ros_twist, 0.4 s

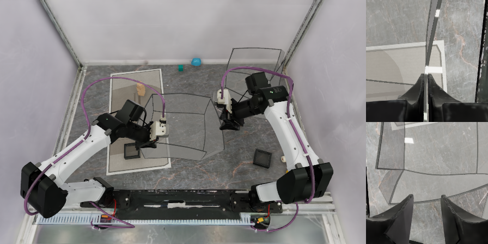R 246 -146 231, 5 76 -65, 100 -4 3, 38. L 184 105 149, 4 -66 -75, -100 -7 1, 2. Camera -167 -24 966, 49 2 -87, 3 -100 -1

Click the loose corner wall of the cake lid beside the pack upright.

right_twist: {linear: {x: -0.072, y: -0.067, z: 0.001}, angular: {x: 0.02, y: -0.04, z: -0.08}}
right_gripper: {position: 0.038}
left_twist: {linear: {x: 0.000, y: 0.000, z: 0.000}, angular: {x: 0.00, y: 0.00, z: 0.00}}
left_gripper: {position: 0.000}
